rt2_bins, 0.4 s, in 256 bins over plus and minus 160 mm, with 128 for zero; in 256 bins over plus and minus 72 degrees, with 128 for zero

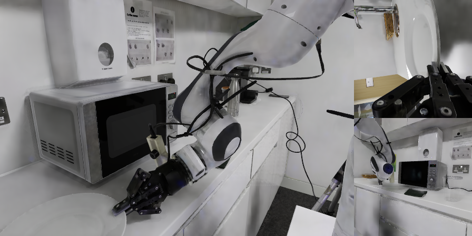R 446 304 56, 38 88 -30, -13 -28 -95, 5. Camera 96 588 395, 55 -79 -29, -82 -57 0

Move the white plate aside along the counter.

0 126 127 129 128 128 128 255
